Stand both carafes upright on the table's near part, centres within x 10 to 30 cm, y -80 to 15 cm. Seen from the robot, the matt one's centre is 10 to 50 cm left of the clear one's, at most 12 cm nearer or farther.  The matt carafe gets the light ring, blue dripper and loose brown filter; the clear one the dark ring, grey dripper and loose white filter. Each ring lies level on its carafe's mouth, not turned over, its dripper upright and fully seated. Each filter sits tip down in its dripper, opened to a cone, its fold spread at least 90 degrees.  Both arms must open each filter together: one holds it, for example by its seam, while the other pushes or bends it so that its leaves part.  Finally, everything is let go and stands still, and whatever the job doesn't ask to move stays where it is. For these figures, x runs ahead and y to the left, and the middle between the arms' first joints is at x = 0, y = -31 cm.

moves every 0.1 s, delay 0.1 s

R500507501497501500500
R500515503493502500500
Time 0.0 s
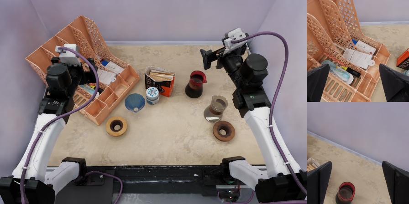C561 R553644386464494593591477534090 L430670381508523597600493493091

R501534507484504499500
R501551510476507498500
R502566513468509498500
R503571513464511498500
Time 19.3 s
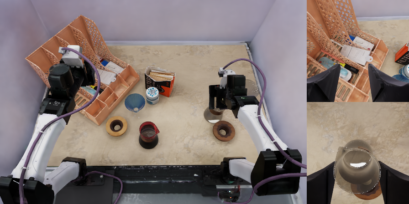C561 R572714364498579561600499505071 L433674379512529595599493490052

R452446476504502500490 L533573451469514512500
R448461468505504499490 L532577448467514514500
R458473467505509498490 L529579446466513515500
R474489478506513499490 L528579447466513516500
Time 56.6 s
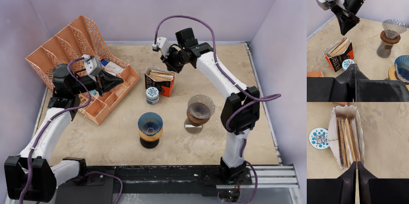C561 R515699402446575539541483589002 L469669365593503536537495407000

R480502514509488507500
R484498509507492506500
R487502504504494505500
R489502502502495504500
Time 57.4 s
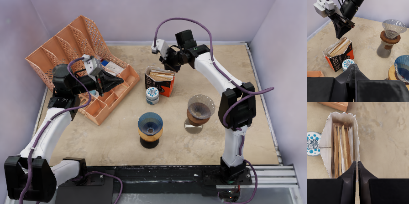C561 R512703406441571538533479592002 L469669365593503536537495407000

R490496501502496504500
R491497501501497503500
R494499500501498502500
R496500500
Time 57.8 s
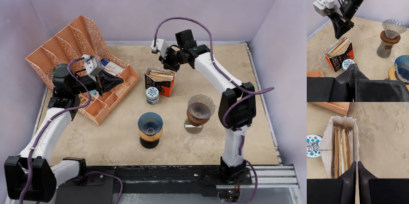C561 R511702406438569538532478592002 L469669365593503536537495407000

R497501500
R499501499
R500502499
R501502499
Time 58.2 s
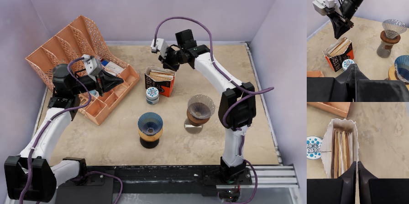C561 R510702406437568538532478592002 L469669365593503536537495407000

R501502500
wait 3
R500503500
R500504500499500500500
R500508501498500499500
R500511502
R499514502497500499500
R499513502497500499500
R499508502
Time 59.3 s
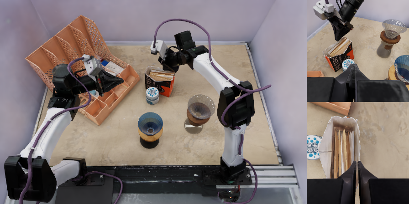C561 R510706407438570536531480593002 L469669365593503536537495407000

R499504502
R499500502
R499497502
R499497502
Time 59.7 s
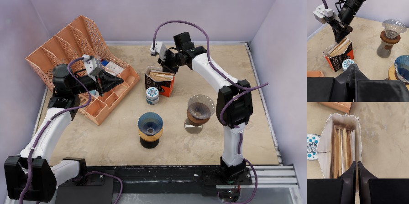C561 R510708407438571535531481593002 L469669365593503536537495407000

R499497502
R499497502
R499497502
R499497502
R499497502
R499496501
R499496501
R499496501
R499496501
R499496501
R499496501
R499496501
R499496501
R499497501
R500498501
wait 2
